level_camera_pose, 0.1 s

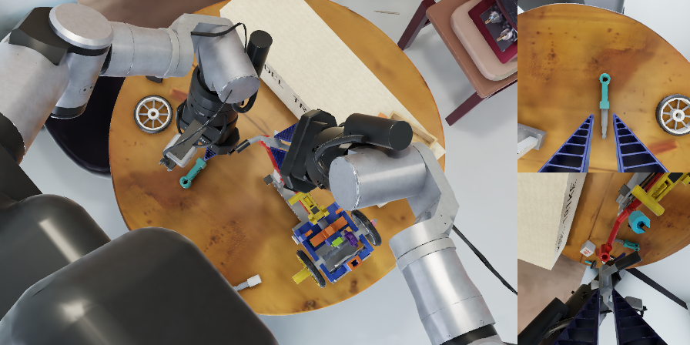R 31 1035 213, -37 88 31, -34 18 -92, 17. L -109 1220 235, -24 89 -37, -80 3 60, 27. Camera 1312, 0 99 16, 100 0 0
R508759303463588531466518408017 L473805309476589463420503560027

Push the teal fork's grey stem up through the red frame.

R508759303463588531466518408000 L472808308475590464420502560026
